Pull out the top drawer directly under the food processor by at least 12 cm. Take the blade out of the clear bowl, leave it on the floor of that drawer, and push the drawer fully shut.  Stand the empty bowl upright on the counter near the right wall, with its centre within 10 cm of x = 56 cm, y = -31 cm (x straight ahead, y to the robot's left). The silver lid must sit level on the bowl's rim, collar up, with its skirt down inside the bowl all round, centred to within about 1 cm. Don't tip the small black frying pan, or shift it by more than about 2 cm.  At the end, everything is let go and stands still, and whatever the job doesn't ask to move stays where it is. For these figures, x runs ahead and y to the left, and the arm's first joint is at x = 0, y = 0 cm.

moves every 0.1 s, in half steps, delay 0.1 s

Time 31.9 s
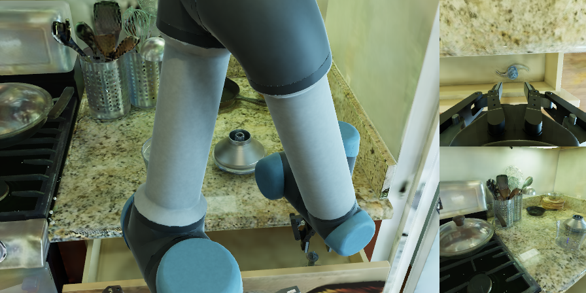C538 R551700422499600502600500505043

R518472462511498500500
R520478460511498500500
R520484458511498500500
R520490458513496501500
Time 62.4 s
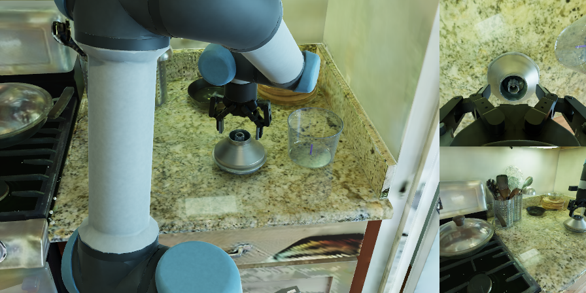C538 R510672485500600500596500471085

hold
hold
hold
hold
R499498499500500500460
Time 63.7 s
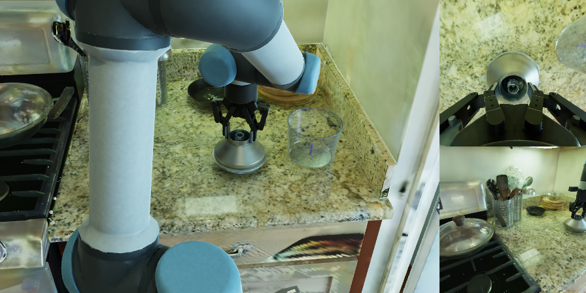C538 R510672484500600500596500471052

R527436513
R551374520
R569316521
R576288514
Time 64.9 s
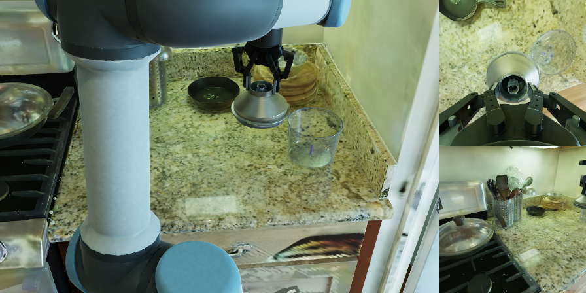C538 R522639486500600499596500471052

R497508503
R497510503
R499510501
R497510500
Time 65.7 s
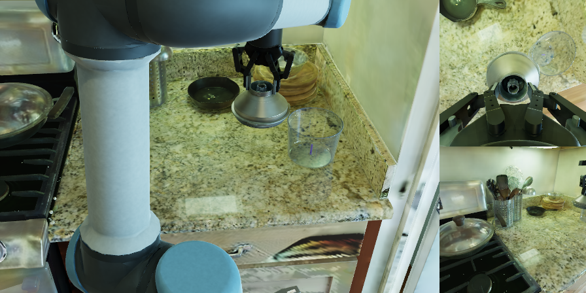C538 R522640487500600500596500471052

hold
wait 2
R569508518
R704528539
R701526539
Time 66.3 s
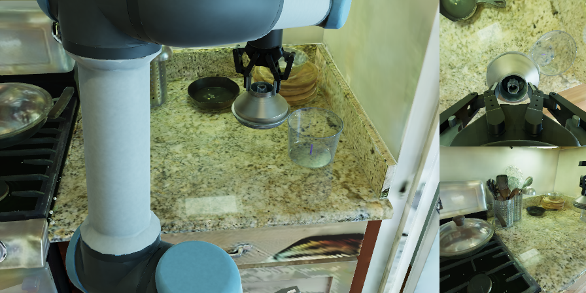C538 R524640487500600499596500471052

R748534538
R688526524
R630518514
R578510507
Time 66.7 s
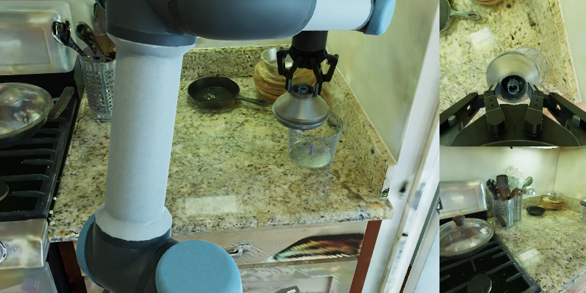C538 R549644491499600499596500471052

R541504504
R523500503
R514498503
R508496503
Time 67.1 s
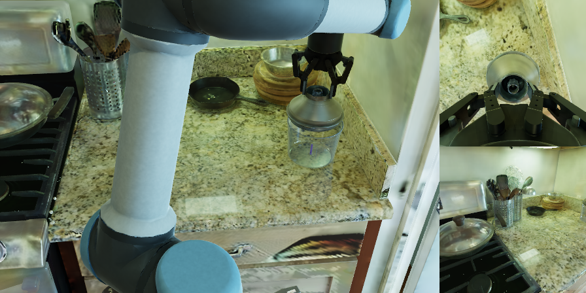C538 R556646492499600499596500471052

R504496501
hold
hold
hold
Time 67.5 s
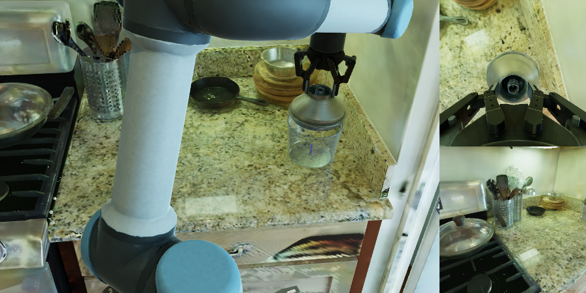C538 R557645492500600500596500471052

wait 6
R497504500
R497510500
R499514499
R500516500
R500516500
R500516500
R500518500
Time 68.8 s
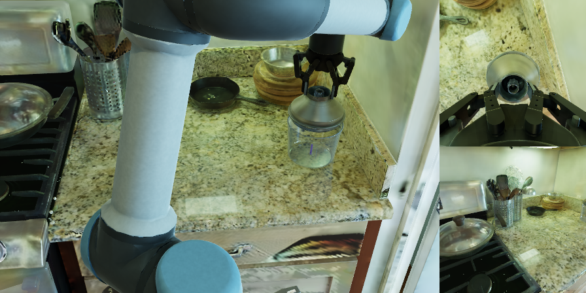C538 R557646492500600500596500471052

R500518500
R500518500
R500518500
R500518500
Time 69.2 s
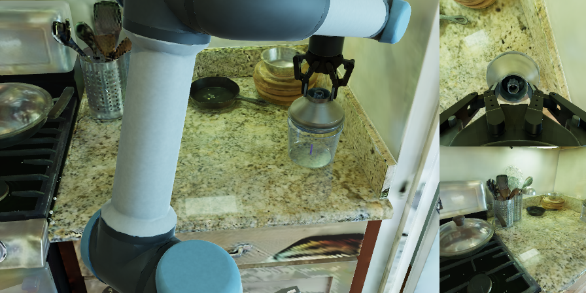C538 R557647492500600500596500471052

R501518501
R501518501
R501518501
R500516500
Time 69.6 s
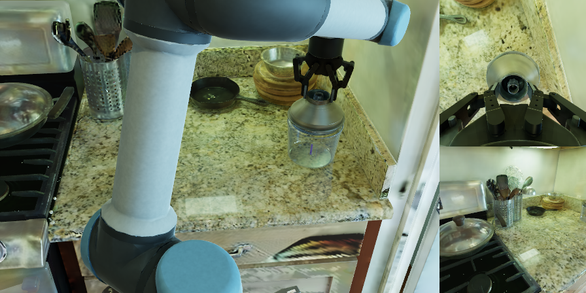C538 R557649492500600500596500471052

R500516500
R500516500
R500516500
R500516500
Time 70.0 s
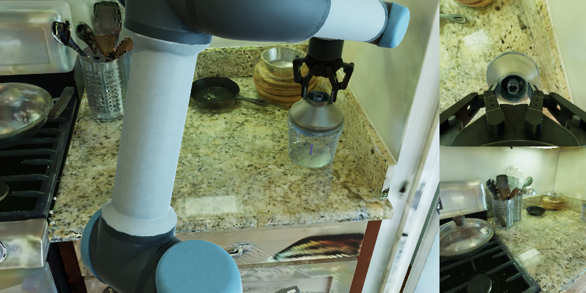C538 R557650492500600500596500471052

R500516500
R500516500
R500516500
R500514500
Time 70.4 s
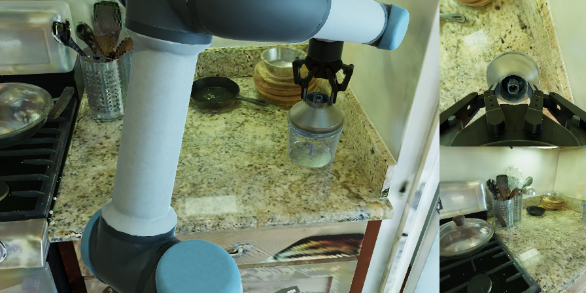C538 R557651492500600500596500471052

R500512500
R500510500
R500508500
R500508500
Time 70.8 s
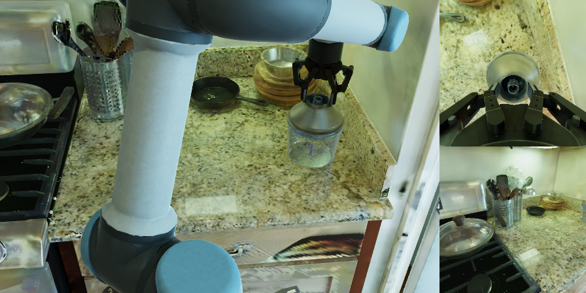C538 R557651492500600500596500471052

R500506500
hold
hold
hold
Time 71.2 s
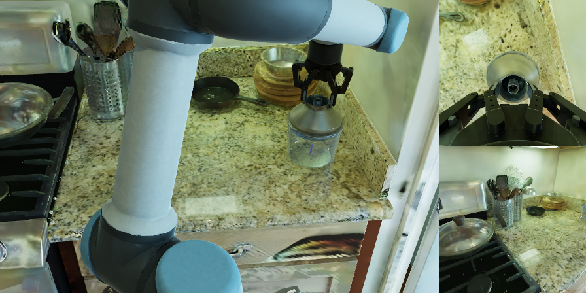C538 R557652492500600500596500471052

hold
hold
R500496500500500500533
R500496500500500500533
R500496500500500500533
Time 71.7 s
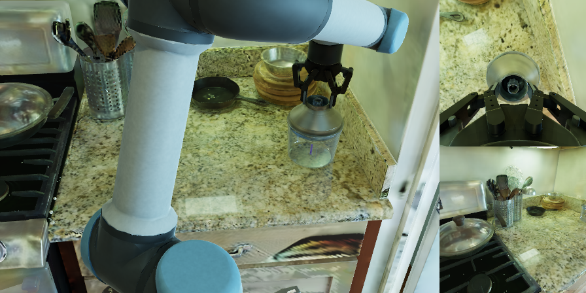C538 R557652492500600500596500471052

R501496501500500500533
R501496501500500500533
R501496501501500499518
hold
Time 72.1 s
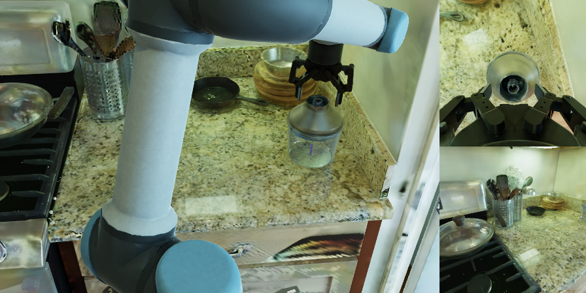C538 R557652492500600499596500471083

hold
hold
hold
hold
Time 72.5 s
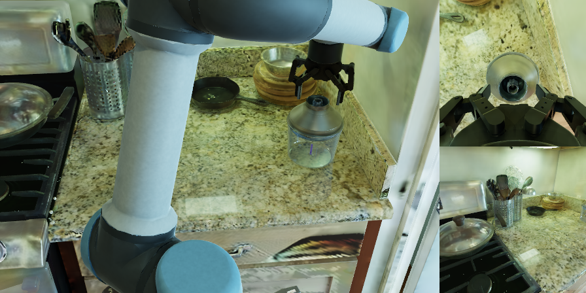C538 R557652492500600500596500471085

hold
R494472492
R486420477
R482392468
R483404472
R489428480
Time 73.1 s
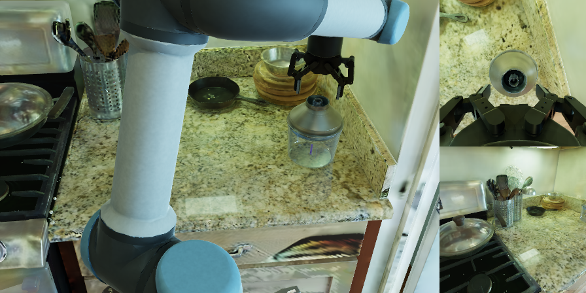C538 R555645490500600500596500471085

R496458487
R500478494
R503488497
R504492499
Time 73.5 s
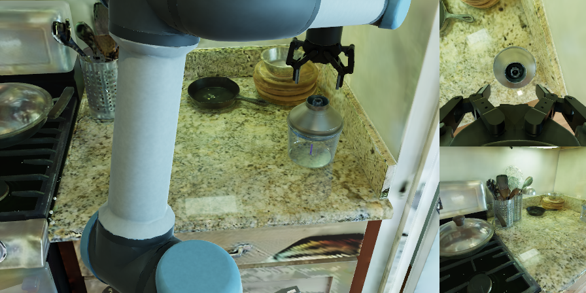C538 R554639488500600500596500471085

R504496499
hold
hold
hold
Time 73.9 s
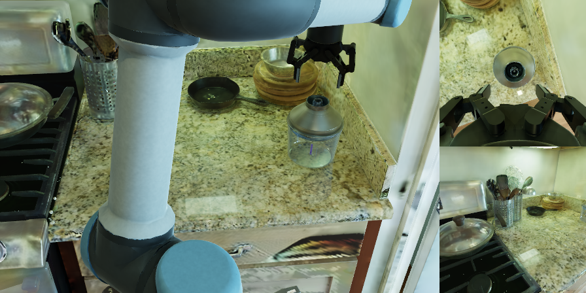C538 R554638488500600500596500471085

hold
hold
hold
hold
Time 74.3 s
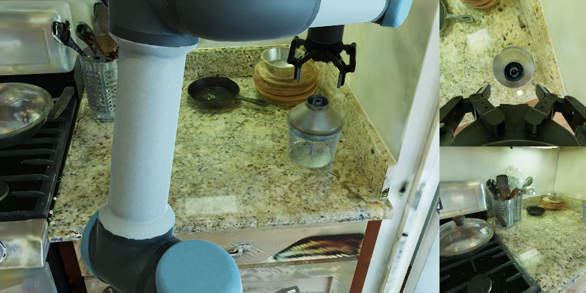C538 R555638488500600500596500471085

hold
hold
hold
hold
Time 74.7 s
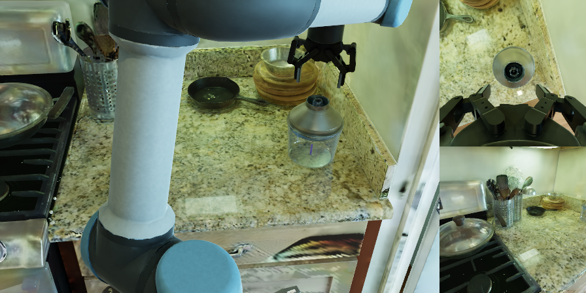C538 R555638488500600500596500471085

hold
hold
hold
hold
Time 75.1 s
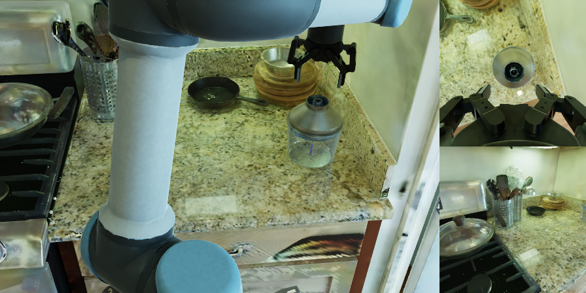C538 R555638488500600500596500471085

done
